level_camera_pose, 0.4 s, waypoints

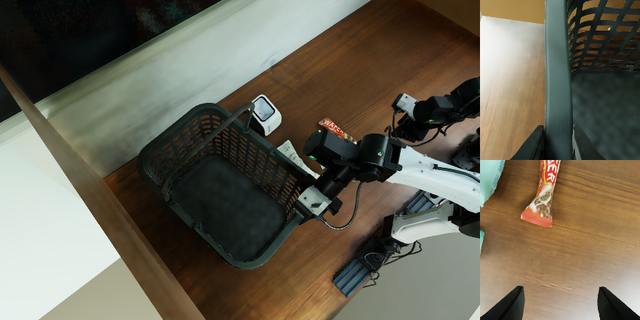R 494 846 536, -35 89 29, 62 -1 78, 48. L 136 728 215, -54 71 -45, -72 -11 69, 20. Camera 1011, -1 89 45, 100 1 0
R623712384465589529562499578048 L534682304446571455428489569020

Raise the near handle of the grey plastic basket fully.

R623712384465589529562499578049 L534680304448571453428493569016
